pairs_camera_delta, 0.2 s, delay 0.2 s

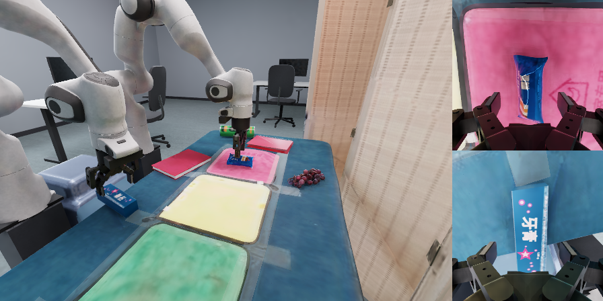R -339 111 640, -16 85 50, -60 32 -73, 80. L 59 5 884, 0 92 39, 31 -37 87, 72. Camera 425, 0 -92 -40

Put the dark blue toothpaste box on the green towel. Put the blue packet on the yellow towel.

R: position x=-9 y=+34 z=+18 rotation rx=-0.5 ry=-0.4 rz=+0.2 grip=+1 | L: position x=-1 y=+32 z=+14 rotation rx=+0.0 ry=+0.4 rz=+0.2 grip=-1
